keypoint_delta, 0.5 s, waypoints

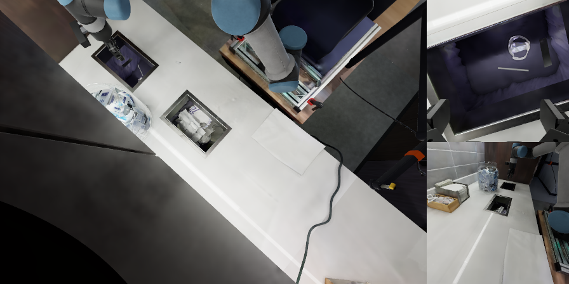R -415 749 490, 1 100 0, -50 0 87, 85. Camera 856, 0 99 12, 100 0 0

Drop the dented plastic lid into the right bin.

R500495500501501497496499505
